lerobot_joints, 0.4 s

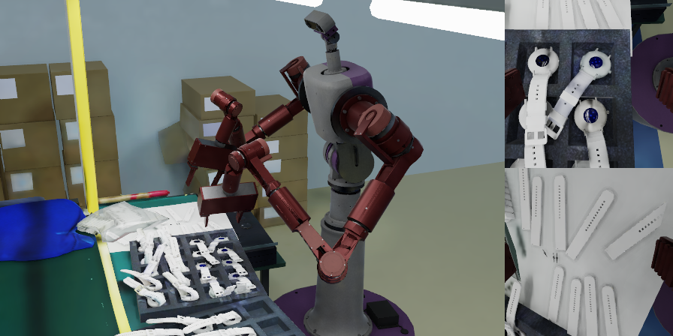R joints 157 -89 -126 -104 17 134 114, 477 -140 119, 39 -15 -91, -89 -31 -33, 92. L joints 36 71 -52 -110 -66 96 25, 454 155 114, 4 -56 -82, -100 -7 -1, 92. Base. Camera 708 1727 861, -20 -92 -34, -98 22 0
{"right_j1.pos": 157.5, "right_j2.pos": -88.9, "right_j3.pos": -126.1, "right_j4.pos": -103.6, "right_j5.pos": 17.1, "right_j6.pos": 133.8, "right_j7.pos": 113.9, "right_grip.pos": 100, "left_j1.pos": 36.1, "left_j2.pos": 70.9, "left_j3.pos": -51.9, "left_j4.pos": -109.9, "left_j5.pos": -65.7, "left_j6.pos": 95.7, "left_j7.pos": 24.7, "left_grip.pos": 100, "forward.pos": 0.0, "left.pos": 0.0, "turn_left.pos": 0.0}

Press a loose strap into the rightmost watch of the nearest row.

{"right_j1.pos": 157.5, "right_j2.pos": -88.9, "right_j3.pos": -126.1, "right_j4.pos": -103.6, "right_j5.pos": 17.1, "right_j6.pos": 133.8, "right_j7.pos": 113.9, "right_grip.pos": 100, "left_j1.pos": 36.1, "left_j2.pos": 70.9, "left_j3.pos": -51.8, "left_j4.pos": -110.0, "left_j5.pos": -65.7, "left_j6.pos": 95.7, "left_j7.pos": 24.7, "left_grip.pos": 100, "forward.pos": 19.2, "left.pos": 1.8, "turn_left.pos": -0.5}
